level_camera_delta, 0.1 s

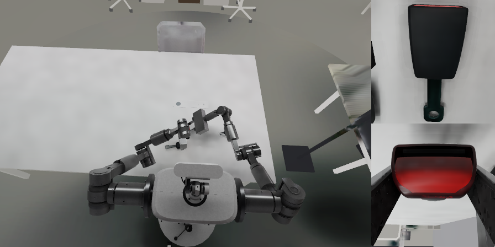R 32 1300 647, -70 71 -8, 14 2 -99, 50. L -11 1301 535, -1 100 0, 15 1 -99, 94. Camera 1359, 1 88 47, 100 -1 0

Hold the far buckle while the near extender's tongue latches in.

R500500500500500500489 L502501498500503499501
